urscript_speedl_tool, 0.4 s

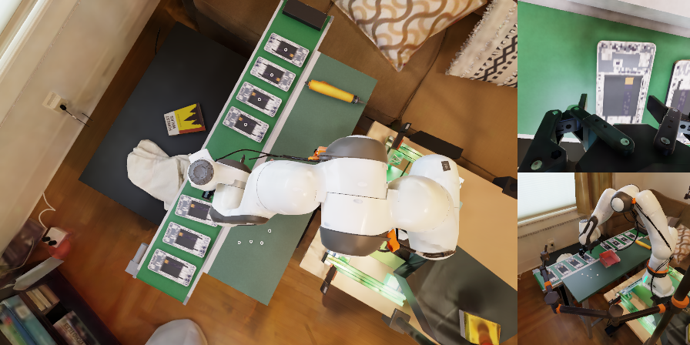R -157 1132 78, -1 100 -1, -35 -1 -94, 89. Camera 1407, 0 100 10, 100 0 0

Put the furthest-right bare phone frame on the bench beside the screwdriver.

speedl(in_tool([-0.002, 0.012, 0.022, 0.00, 0.00, 0.00]), a=5)
rq_move(0)
